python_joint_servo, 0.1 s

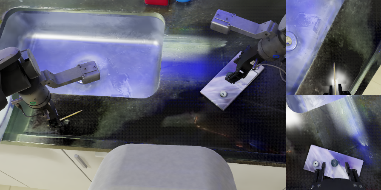R joints 96 55 -98 -95 54 56 43, 469 -167 53, 17 34 -93, 88 -47 -1, 52. L joints -122 71 131 -115 -34 62 -59, 346 306 10, 0 0 -100, -90 -44 0, 15. Camera -3 7 858, 44 7 -89, 2 -100 -7
right.servo_j([1.676, 0.967, -1.706, -1.661, 0.941, 0.979, 0.756])
right.gripper.move(0.052)
left.servo_j([-2.135, 1.231, 2.293, -2.002, -0.597, 1.074, -1.022])
left.gripper.move(0.015)

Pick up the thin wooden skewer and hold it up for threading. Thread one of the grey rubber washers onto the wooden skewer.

right.servo_j([1.666, 0.964, -1.707, -1.659, 0.945, 0.973, 0.743])
right.gripper.move(0.044)
left.servo_j([-2.128, 1.233, 2.292, -2.005, -0.603, 1.077, -1.004])
left.gripper.move(0.008)
